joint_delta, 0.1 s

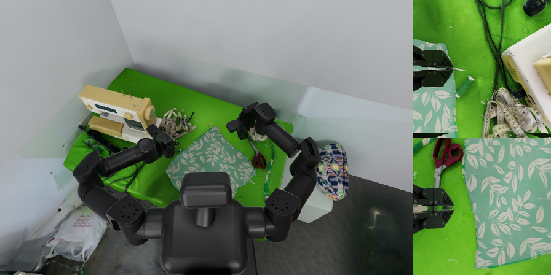R joints -66 -43 69 -81 14 7 90, 529 -205 71, -3 5 -100, 86 50 1, 9. L joints -72 57 -85 -117 159 -13 84, 430 195 66, 3 2 -100, 64 -77 1, 4. Camera -150 -22 1275, 49 1 -87, -2 -100 -2

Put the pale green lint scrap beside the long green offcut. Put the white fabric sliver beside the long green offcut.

R492496511499495502497491 L500500500500500500500496
